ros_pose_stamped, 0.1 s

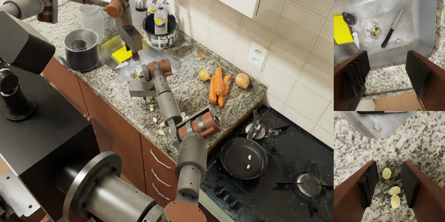R 460 148 159, 27 27 -93, 72 -70 1, 30. L 541 342 235, 6 -1 -100, -22 -98 0, 46. Camera -138 -552 1285, 42 42 -80, 71 -71 0
right_pose: {position: {x: 0.4602, y: 0.1482, z: 0.1590}, orientation: {x: -0.904, y: -0.383, z: -0.178, w: 0.072}}
right_gripper: {position: 0.0296}
left_pose: {position: {x: 0.5405, y: 0.3416, z: 0.2351}, orientation: {x: 0.994, y: -0.109, z: 0.028, w: 0.003}}
left_gripper: {position: 0.0459}

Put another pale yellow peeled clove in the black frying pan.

right_pose: {position: {x: 0.4610, y: 0.1495, z: 0.1479}, orientation: {x: -0.904, y: -0.383, z: -0.176, w: 0.071}}
right_gripper: {position: 0.0294}
left_gripper: {position: 0.0462}
